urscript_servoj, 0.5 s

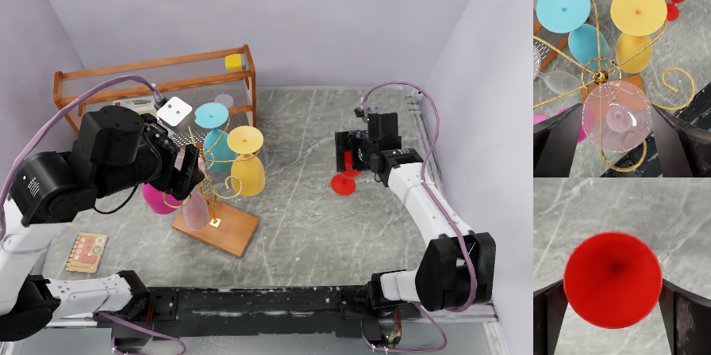R joints 8 75 57 -27 0 0, 346 -260 153, 70 9 -71, 13 -99 0, 89. L joints -49 64 101 -70 -9 -5, 177 133 388, 65 -54 -53, -63 -77 0, 70. Camera -189 -3 949, 51 -2 -86, -1 -100 2
servoj([0.1360, 1.3171, 0.9924, -0.4719, -0.0024, 0.0009]) # right
rq_move(2) # right
servoj([-0.8551, 1.1105, 1.7657, -1.2272, -0.1488, -0.0932]) # left
rq_move(55) # left

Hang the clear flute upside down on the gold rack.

servoj([0.1293, 1.3701, 0.9833, -0.4074, -0.0011, 0.0138]) # right
rq_move(0) # right
servoj([-0.8585, 0.9651, 1.6981, -1.2666, -0.1725, -0.1400]) # left
rq_move(94) # left
